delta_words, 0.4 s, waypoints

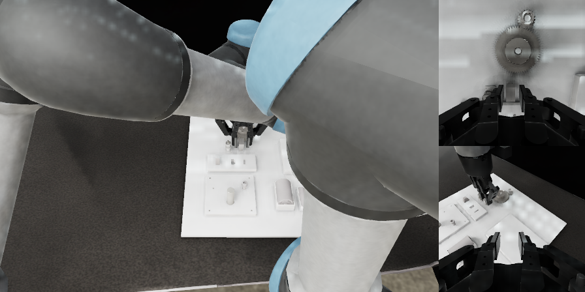R 267 541 585, -52 68 51, 70 0 71, 26. L 55 680 679, 0 100 -1, 100 0 0, 23. Camera 717, 0 72 70, 100 0 0

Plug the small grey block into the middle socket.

R right 0 tipaway 0 close 1 L left 1 up 17 tipaway 1 open 1
